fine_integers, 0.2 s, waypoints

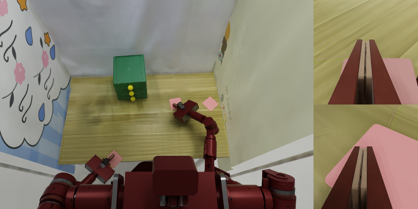R 549 -81 18, 58 58 -57, 69 -72 -3, 0. L 221 288 45, 73 -50 -46, -61 -79 -9, 0. Camera -1 53 1313, 40 -1 -92, 0 -100 1
54930,-8052,1813,-23187,-9183,-12047,0,22123,28775,4536,23328,-8673,14599,0

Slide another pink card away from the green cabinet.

54927,-8044,1812,-23190,-9225,-12034,0,22128,28775,4538,23327,-8673,14600,0
